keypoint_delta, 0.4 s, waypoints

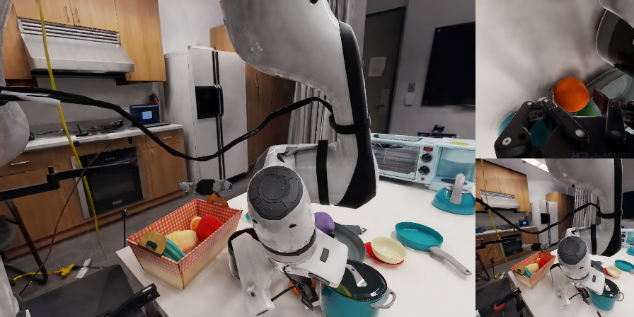R 125 403 436, 24 84 48, -23 -43 87, 68. Camera 433, -1 26 96, 100 3 0

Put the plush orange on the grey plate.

R499498499492482537510517466
